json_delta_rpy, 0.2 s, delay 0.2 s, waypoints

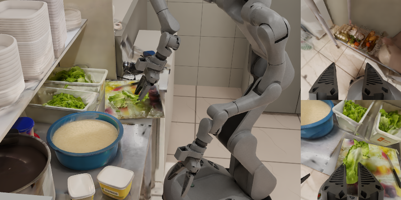R 458 -161 95, 41 -19 -89, -15 -98 14, 47. L 436 241 -191, 48 2 -88, 2 -100 -1, 119. Base. Camera 1092 1434 1101, -34 -78 -52, -92 40 0

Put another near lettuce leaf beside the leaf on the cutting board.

{"right": {"position": {"x": 4.6, "y": -2.0, "z": -20.0}, "rotation": {"roll": 0.5, "pitch": 1.0, "yaw": 0.3}, "grip": 0.38}, "left": {"position": {"x": 0.0, "y": 0.0, "z": -0.1}}, "base": {"forward": -0.3, "left": -0.1, "turn_left": 0.0}}
